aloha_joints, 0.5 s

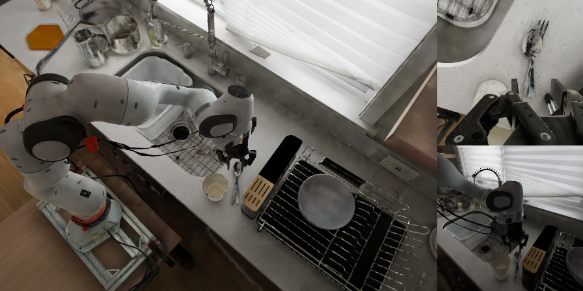R joints 23 9 -54 -119 -9 121 120, 450 -313 91, -20 -19 -96, 56 -83 5, 42. Camera 119 -528 1042, 33 30 -89, 67 -74 0
[0.409, 0.149, -0.943, -2.078, -0.156, 2.108, 2.102, 0.51]

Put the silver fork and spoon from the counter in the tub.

[0.397, 0.166, -0.939, -2.074, -0.154, 2.110, 2.114, 0.50]
